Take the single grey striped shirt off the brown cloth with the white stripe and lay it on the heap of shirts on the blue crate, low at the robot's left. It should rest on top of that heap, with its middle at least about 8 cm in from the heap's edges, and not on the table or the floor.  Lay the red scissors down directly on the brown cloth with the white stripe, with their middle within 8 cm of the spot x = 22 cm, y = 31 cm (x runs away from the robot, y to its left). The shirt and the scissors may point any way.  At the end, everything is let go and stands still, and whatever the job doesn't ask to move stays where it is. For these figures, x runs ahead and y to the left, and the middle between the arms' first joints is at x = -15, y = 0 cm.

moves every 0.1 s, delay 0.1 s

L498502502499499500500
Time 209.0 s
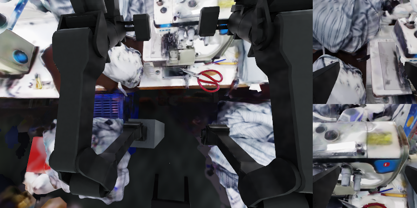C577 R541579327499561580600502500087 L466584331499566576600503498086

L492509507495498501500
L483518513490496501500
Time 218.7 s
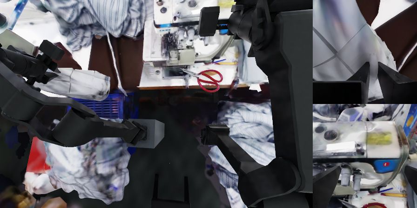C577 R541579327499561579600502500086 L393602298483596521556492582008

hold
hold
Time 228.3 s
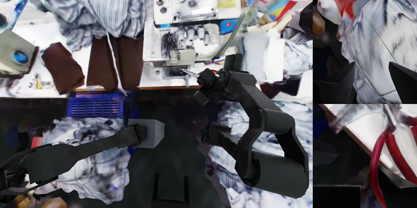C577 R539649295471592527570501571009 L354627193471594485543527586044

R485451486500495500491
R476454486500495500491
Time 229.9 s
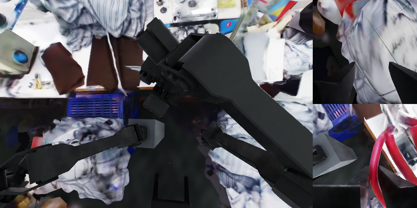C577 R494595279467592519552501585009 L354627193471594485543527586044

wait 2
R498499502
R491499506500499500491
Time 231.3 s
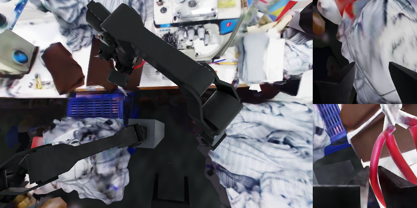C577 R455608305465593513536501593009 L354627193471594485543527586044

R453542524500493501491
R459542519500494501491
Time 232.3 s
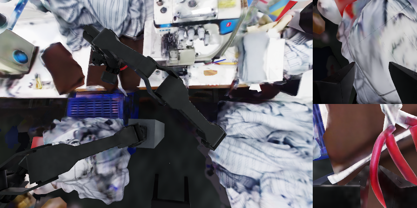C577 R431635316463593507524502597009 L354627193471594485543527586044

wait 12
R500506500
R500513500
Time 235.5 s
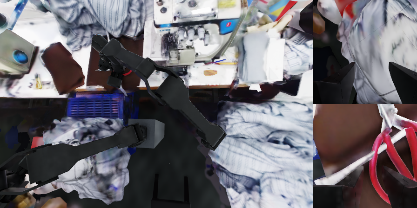C577 R433642315464593507523502597024 L354627193471594485543527586044

R522444495
R513467497
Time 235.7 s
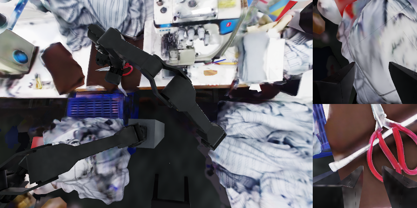C577 R438631315463593508524501597024 L354627193471594485543527586044

R504489499
hold
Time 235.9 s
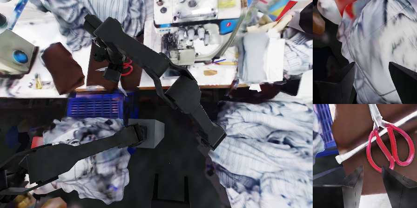C577 R440624314463593508524501597024 L354627193471594485543527586044

hold
hold
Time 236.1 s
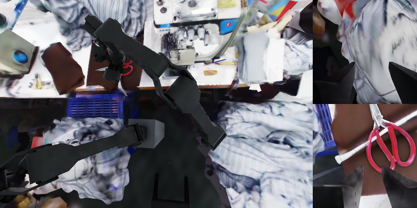C577 R440625314463593507524502597024 L354627193471594485543527586044

hold
hold
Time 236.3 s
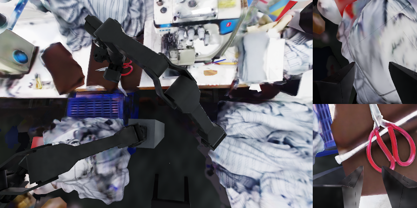C577 R440625314463593507524502597024 L354627193471594485543527586044

hold
hold
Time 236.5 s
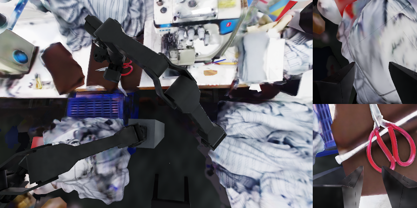C577 R440625314463593507524502597024 L354627193471594485543527586044

hold
hold
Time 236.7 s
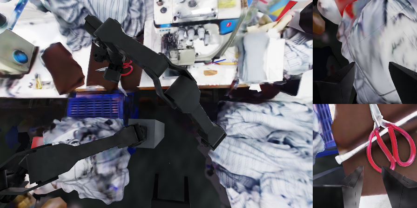C577 R440625314463593507524502597024 L354627193471594485543527586044

hold
hold
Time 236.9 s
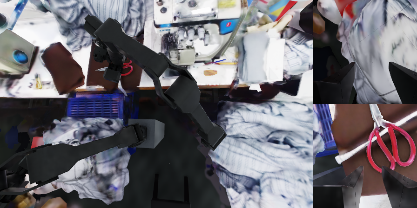C577 R440625314463593507524502597024 L354627193471594485543527586044

hold
hold
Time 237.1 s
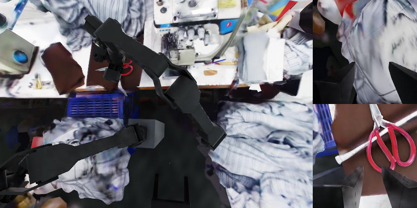C577 R440625314463593507524502597024 L354627193471594485543527586044

hold
hold
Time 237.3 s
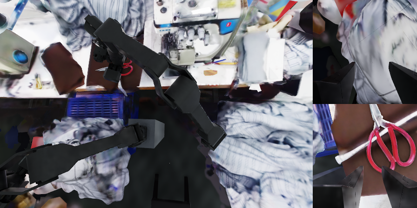C577 R440625314463593507524502597024 L354627193471594485543527586044

done
